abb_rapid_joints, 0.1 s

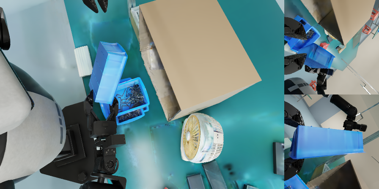R joints 8 -55 33 -141 -61 17 17, 234 63 305, 19 98 -10, 83 -21 -51, 62. L joints 31 67 53 -112 64 63 -80, 321 320 413, 15 -93 -32, -73 -32 60, 33. Camera 321 -160 952, 8 25 -96, 95 -31 0
T_ROB_R: MoveAbsJ [7.6,-54.7,33.4,-141.1,-61.1,17.4,16.6], vmax, fine, tool0;
T_ROB_R: g_MoveTo 62.1;
T_ROB_L: MoveAbsJ [30.8,67.3,53.0,-111.7,64.2,63.3,-79.6], vmax, fine, tool0;
T_ROB_L: g_MoveTo 32.6;

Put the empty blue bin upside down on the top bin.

T_ROB_R: MoveAbsJ [13.8,-55.9,32.7,-140.4,-66.7,13.8,16.6], vmax, fine, tool0;
T_ROB_R: g_MoveTo 21.7;
T_ROB_L: g_MoveTo 33.2;
